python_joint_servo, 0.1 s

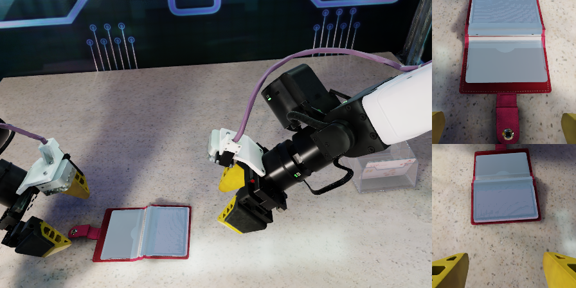R joints 36 87 40 -7 -34 -37, 222 -27 74, 5 74 -67, 100 -9 -3, 61. L joints 6 99 49 -50 44 103, 242 215 42, -6 -70 -72, -100 7 1, 95. Camera -125 -4 495, 75 -3 -66, -7 -100 -4
right.servo_j([0.622, 1.523, 0.702, -0.126, -0.594, -0.641])
right.gripper.move(0.061)
left.servo_j([0.108, 1.731, 0.859, -0.869, 0.764, 1.804])
left.gripper.move(0.095)

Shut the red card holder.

right.servo_j([0.624, 1.515, 0.705, -0.090, -0.644, -0.647])
left.gripper.move(0.096)
